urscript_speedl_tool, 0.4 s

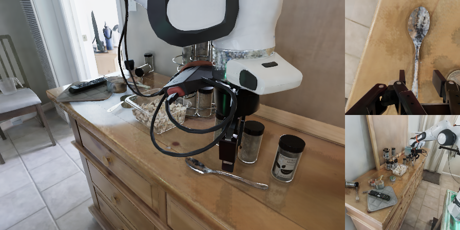R 109 277 325, 1 100 0, 39 -1 92, 43. Camera 332, -1 48 88, 100 2 0

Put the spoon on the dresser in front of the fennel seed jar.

speedl(in_tool([0.014, -0.030, -0.111, -0.01, 0.01, 0.00]), a=5)
rq_move(0)
